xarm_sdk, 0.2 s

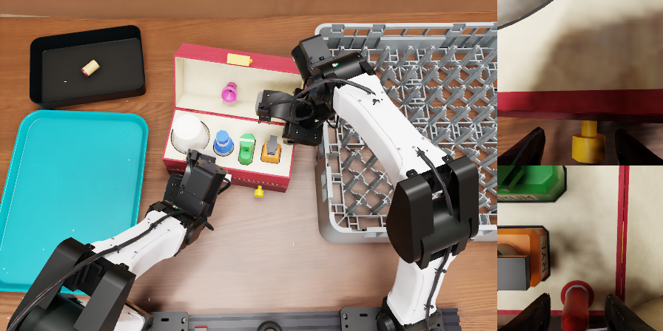R 378 -62 120, 4 29 -96, 98 -19 -2, 32. L 303 154 30, 60 13 -79, -17 -95 -28, 44. Camera 32 36 907, 33 -1 -94, -2 -100 1
right.set_servo_cartesian([377.8, -61.6, 119.9, -178.7, -17.0, 78.7])
right.set_gripper_position(310)
left.set_servo_cartesian([302.5, 154.3, 30.3, -160.5, -32.9, -20.9])
left.set_gripper_position(422)

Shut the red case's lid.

right.set_servo_cartesian([379.9, -60.7, 118.6, -178.7, -16.7, 78.7])
right.set_gripper_position(315)
left.set_servo_cartesian([300.9, 150.0, 30.2, -161.8, -32.5, -20.5])
left.set_gripper_position(430)
